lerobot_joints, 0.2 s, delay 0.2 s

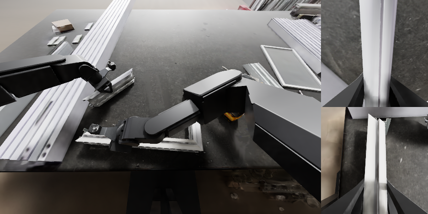R joints -58 -1 108 -110 -57 -31 49, 308 197 59, 3 59 -80, 100 -7 -2, 37. L joints 66 -56 -88 89 73 -8 -61, 566 293 62, 15 -13 -98, -69 -72 -1, 36. Torso joints 16. Base. Camera 218 23 481, 50 0 -87, -1 -100 0
{"right_j1.pos": -58.0, "right_j2.pos": -1.3, "right_j3.pos": 108.2, "right_j4.pos": -109.7, "right_j5.pos": -57.3, "right_j6.pos": -31.1, "right_j7.pos": 49.0, "right_grip.pos": 37, "left_j1.pos": 65.9, "left_j2.pos": -55.6, "left_j3.pos": -87.5, "left_j4.pos": 89.4, "left_j5.pos": 73.1, "left_j6.pos": -7.7, "left_j7.pos": -60.8, "left_grip.pos": 36, "t1.pos": 16.2, "forward.pos": 0.0, "left.pos": 0.0, "turn_left.pos": 0.0}

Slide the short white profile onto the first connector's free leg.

{"right_j1.pos": -58.0, "right_j2.pos": -1.3, "right_j3.pos": 108.2, "right_j4.pos": -109.7, "right_j5.pos": -57.3, "right_j6.pos": -31.1, "right_j7.pos": 49.0, "right_grip.pos": 28, "left_j1.pos": 57.1, "left_j2.pos": -62.2, "left_j3.pos": -81.1, "left_j4.pos": 103.2, "left_j5.pos": 76.2, "left_j6.pos": 22.4, "left_j7.pos": -61.2, "left_grip.pos": 26, "t1.pos": 16.2, "forward.pos": 0.0, "left.pos": 0.0, "turn_left.pos": 0.0}
